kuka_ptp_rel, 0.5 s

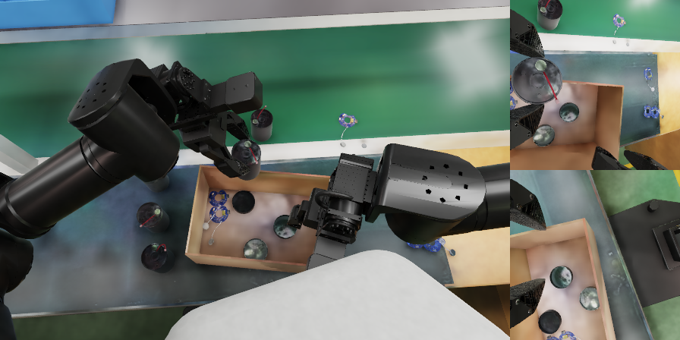R joints -90 -50 103 -141 11 24 82, 280 -103 193, 0 0 -100, 37 93 0, 65. L joints -62 37 -59 -115 6 65 -75, 434 26 236, -4 -48 -87, -100 9 0, 58. Camera 148 28 861, 38 -2 -93, -7 -100 0

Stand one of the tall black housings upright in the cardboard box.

R: PTP_REL {A1 0.10, A2 -6.15, A3 1.41, A4 -1.18, A5 1.05, A6 -1.80, A7 -0.99}
R: GRIP(63.7)
L: PTP_REL {A1 0.80, A2 0.91, A3 -0.63, A4 -4.56, A5 0.37, A6 0.11, A7 -0.40}
L: GRIP(51.2)
